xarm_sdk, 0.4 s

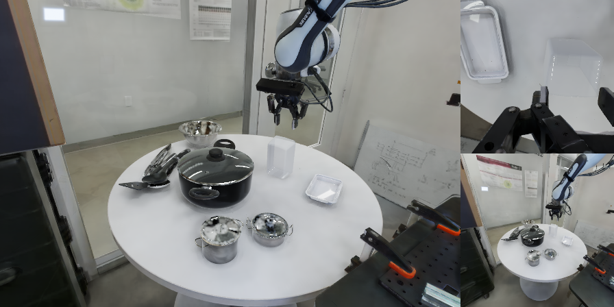R 622 -77 214, 5 -13 -99, 93 36 0, 53. Camera 37 552 518, 74 -51 -45, -56 -83 3
arm.set_servo_cartesian([622.2, -76.6, 214.0, 180.0, 8.2, 111.1])
arm.set_gripper_position(546)

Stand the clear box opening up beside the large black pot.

arm.set_servo_cartesian([625.4, -119.9, 210.2, 179.8, -12.6, 111.2])
arm.set_gripper_position(382)
